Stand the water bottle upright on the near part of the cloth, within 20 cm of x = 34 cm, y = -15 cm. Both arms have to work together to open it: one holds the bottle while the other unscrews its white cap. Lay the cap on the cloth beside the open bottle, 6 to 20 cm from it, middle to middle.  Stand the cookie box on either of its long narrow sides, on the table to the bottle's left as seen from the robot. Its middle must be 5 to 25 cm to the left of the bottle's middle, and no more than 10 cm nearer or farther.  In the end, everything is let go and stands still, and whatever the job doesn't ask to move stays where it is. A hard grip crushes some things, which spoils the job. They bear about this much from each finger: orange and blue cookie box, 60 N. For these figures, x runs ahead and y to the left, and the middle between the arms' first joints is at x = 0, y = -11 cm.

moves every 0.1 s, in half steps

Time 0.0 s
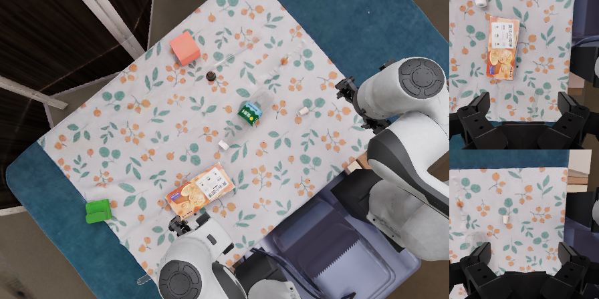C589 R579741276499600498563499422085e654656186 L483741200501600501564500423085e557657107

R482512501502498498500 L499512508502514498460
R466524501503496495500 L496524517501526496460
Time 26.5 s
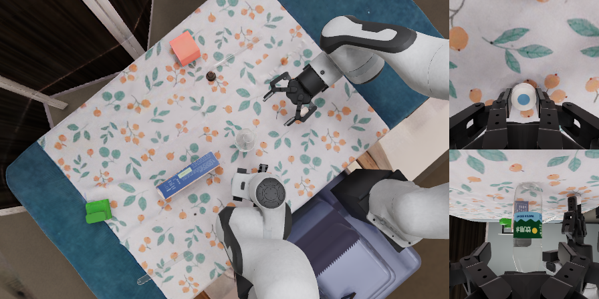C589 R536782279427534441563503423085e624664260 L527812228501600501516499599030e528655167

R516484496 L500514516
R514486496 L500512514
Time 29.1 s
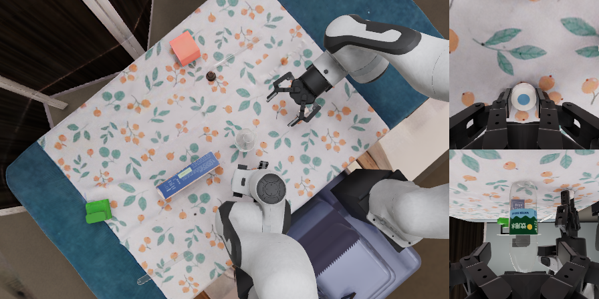C589 R538780279428534440564501423085e625663258 L527814230500600501518499598030e528656169

L500498500500500500525
L500478500500500500525
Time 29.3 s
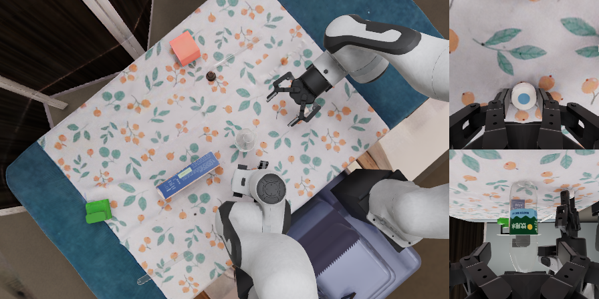C589 R538780279428534440564501423085e625663258 L527814230500600501518499598037e528656169

L500458500500500500518
L501424496498500500510
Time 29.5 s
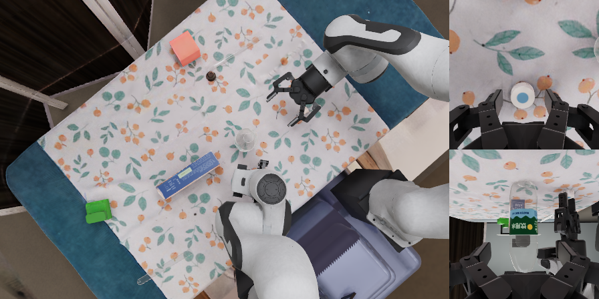C589 R538780279428534440564501423085e625663258 L527811231500600501517499599055e529655167

L503396492
L506376483
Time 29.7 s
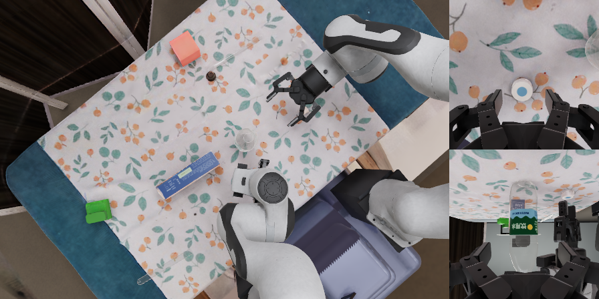C589 R538780279428534440564501423085e625663258 L527805231500600500516500599055e531653160

L507368477
L508366469
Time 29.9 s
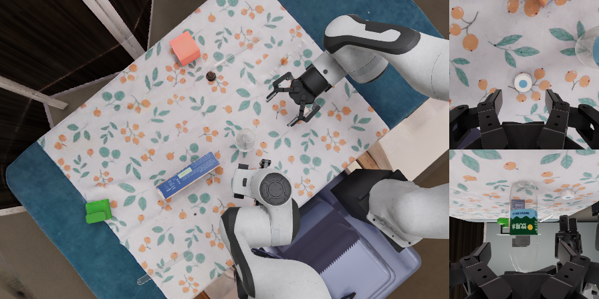C589 R538780279428534440564501423085e625663258 L527795230499600500516500599055e535650150

L511368464
L513388466
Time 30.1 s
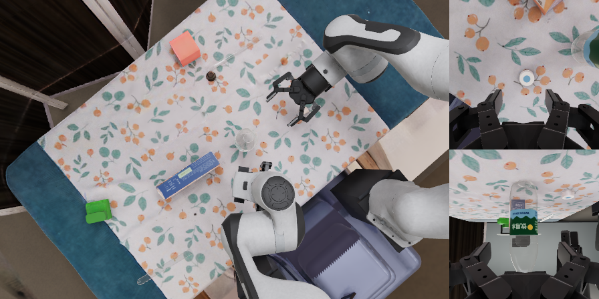C589 R538780279428534440564501423085e625663258 L527786229499600500516500599055e538649139

L518406471
L519442477
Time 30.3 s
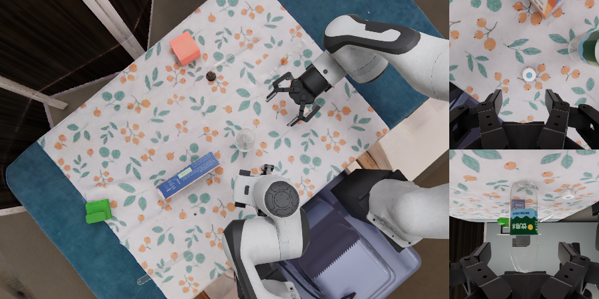C589 R538780279427534440564501423085e625663258 L527778227498600501516500599055e541649130

L518472485499504496500
L517492490499504494500
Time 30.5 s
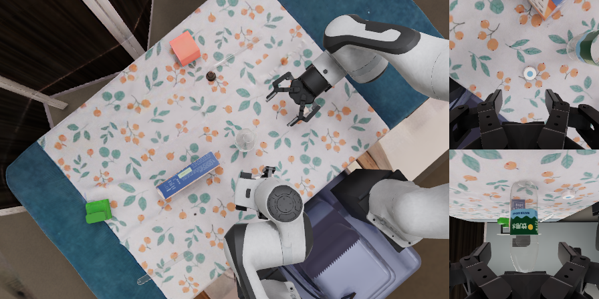C589 R538780279427534440564501423085e625663258 L527776226497600502516499599055e542649127

L517502492497504494500
L518504496497504494500
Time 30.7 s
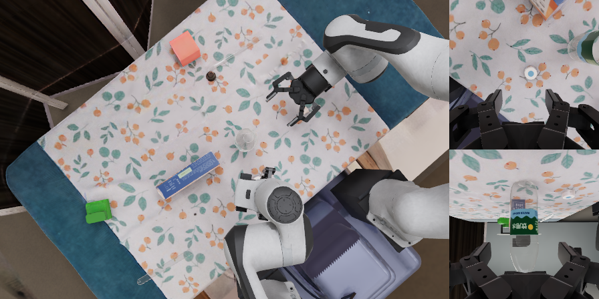C589 R538780279427534440564501423085e625663258 L527776226498600501516499599055e542649126

L516502498497504494500
L514502498497504494500
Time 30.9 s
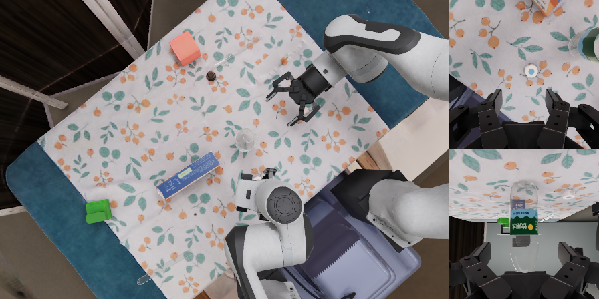C589 R538780279427534440564501423085e625663258 L528776225499600501516499599055e542649126

L510500501
L506500501
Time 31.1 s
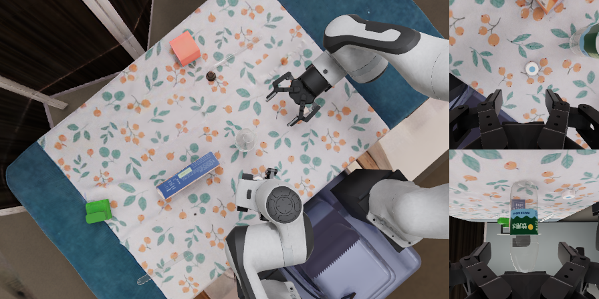C589 R538780279427534440564501423085e625663258 L529776225500600500517500599055e542649126

L503500504
L501498504
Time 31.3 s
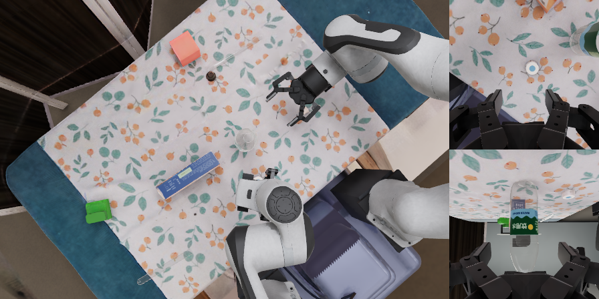C589 R538780279427534440564501423085e625663258 L529776225500600500517500598055e542649126

L501498504
L499498504
hold
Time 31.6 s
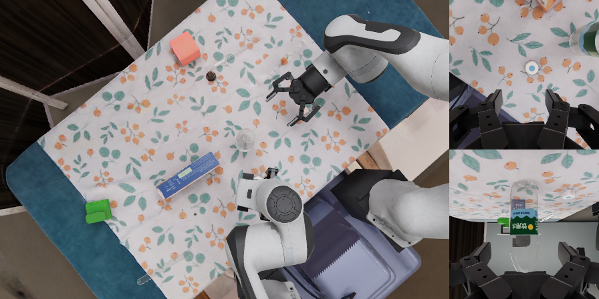C589 R538780279427534440564501423085e625663258 L529776225500600500518500598055e542649126

hold
hold
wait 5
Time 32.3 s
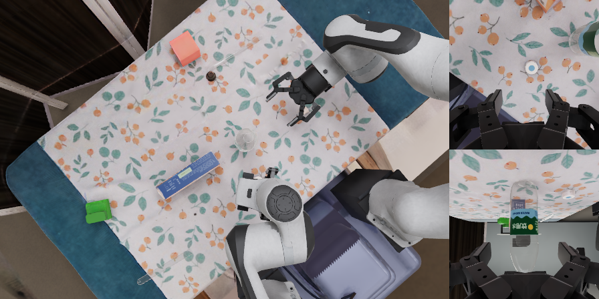C589 R538780279427534440564501423085e625663258 L529776225500600500518500598055e542649126

hold
hold
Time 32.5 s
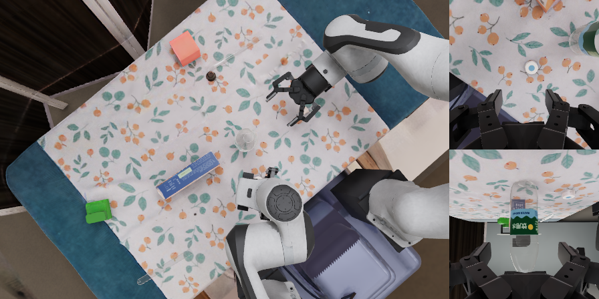C589 R538780279427534440564501423085e625663258 L529776225501600500518500598055e542649127

hold
hold
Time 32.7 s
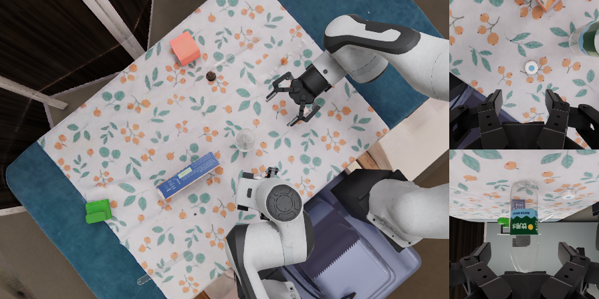C589 R538780279427534440564501423085e625663258 L529776225501600500517500598055e542649127

hold
hold
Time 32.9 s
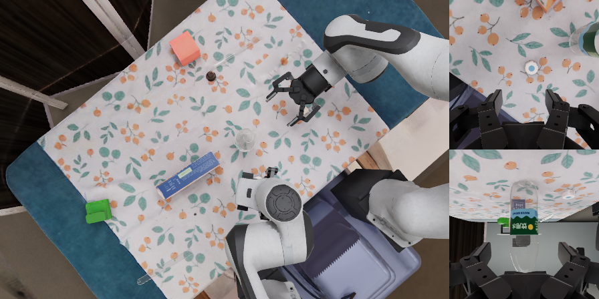C589 R538780279427534440564501423085e625663258 L529776225501600500517500598055e542649127

hold
hold
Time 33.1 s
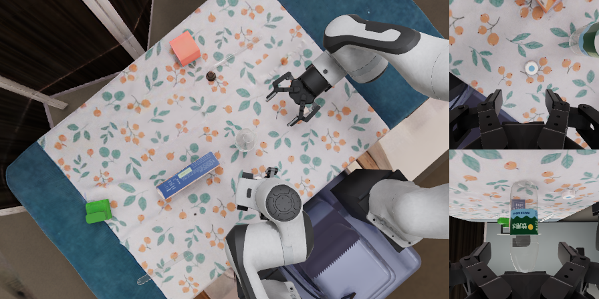C589 R538780279427534440564501423085e625663258 L529776225501600500517500598055e542649127

hold
hold
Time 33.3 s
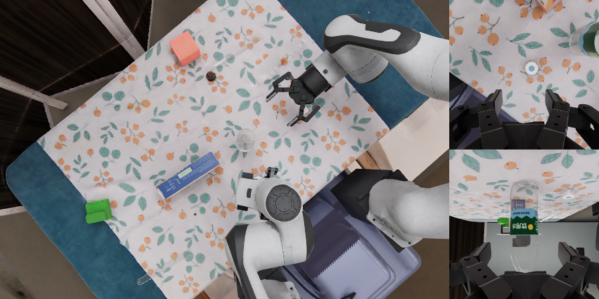C589 R538780279427534440564501423085e625663258 L529776225501600500517500598055e542649127

hold
hold
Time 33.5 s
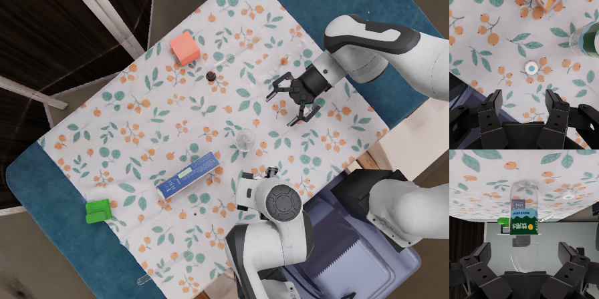C589 R538780279427534440564501423085e625663258 L529776225501600500517500598055e542649127

done
